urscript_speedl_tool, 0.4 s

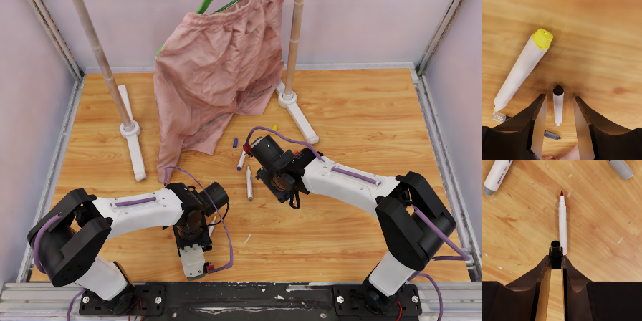R 83 912 434, -13 91 40, 76 -17 62, 12. L -158 965 350, -4 100 -1, -96 -4 -26, 30. Camera 979, -2 86 50, 100 3 0

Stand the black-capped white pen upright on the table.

speedl(in_tool([-0.001, 0.000, 0.000, 0.00, -0.01, 0.00]), a=5) # right
rq_move(255) # right
speedl(in_tool([-0.002, -0.001, -0.002, 0.00, -0.01, 0.02]), a=5) # left
rq_move(181) # left
